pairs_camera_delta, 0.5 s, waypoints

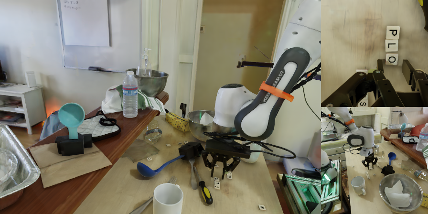R 216 256 771, -4 94 34, -96 -13 23, 35. Camera 514, 4 -94 -34

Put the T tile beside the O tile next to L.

position x=-30 y=-92 z=+13 rotation rx=+5.2 ry=-4.2 rz=-2.8 grip=+1
